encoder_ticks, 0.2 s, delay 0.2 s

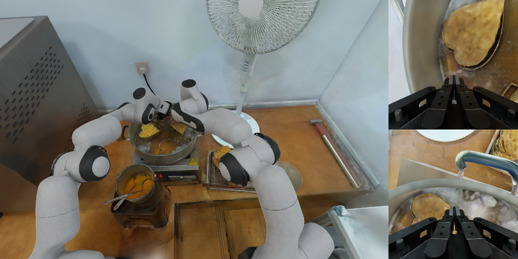R joints 23 47 1 -66 -2 121 55, 732 -53 318, 14 4 -99, -96 -25 -15, 2. L joints 0 51 -26 -72 16 147 53, 810 84 319, 39 -29 -87, -75 45 -48, 1. Camera -58 -64 1201, 63 -2 -77, -6 -100 -3
2313,2580,2057,1302,2025,3423,2674,2,2047,2633,1757,1233,2225,3717,2653,1

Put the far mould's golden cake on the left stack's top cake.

2316,2600,2054,1324,2025,3432,2674,0,2045,2667,1749,1272,2223,3731,2670,0
